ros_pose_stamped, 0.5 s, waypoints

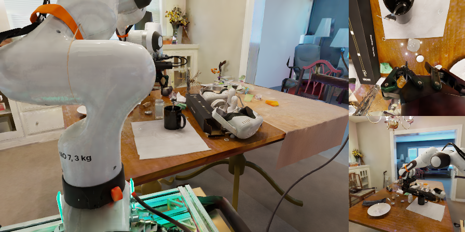R 681 -295 123, 2 -2 -100, 13 99 -2, 61. Camera -403 -35 416, 89 -30 -35, -32 -95 1
pose: {position: {x: 0.6814, y: -0.2951, z: 0.1227}, orientation: {x: 0.065, y: 0.998, z: -0.009, w: 0.009}}
gripper: {position: 0.0610}

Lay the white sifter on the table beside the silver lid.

pose: {position: {x: 0.6245, y: -0.2975, z: 0.1228}, orientation: {x: 0.089, y: 0.996, z: 0.004, w: -0.001}}
gripper: {position: 0.0605}
